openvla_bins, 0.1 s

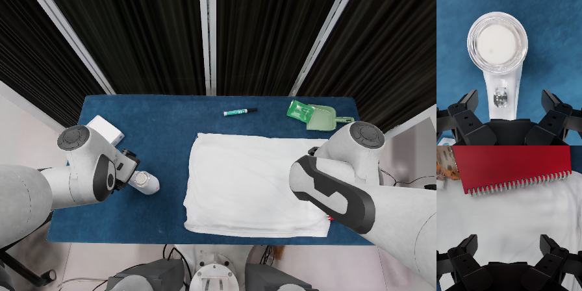R 301 103 776, 0 38 92, -8 92 -38, 85. L -324 107 818, -1 38 92, -41 84 -35, 85. Camera 869, 1 -38 -93

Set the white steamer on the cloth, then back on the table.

128 128 128 128 128 128 254 128 128 128 128 128 128 255
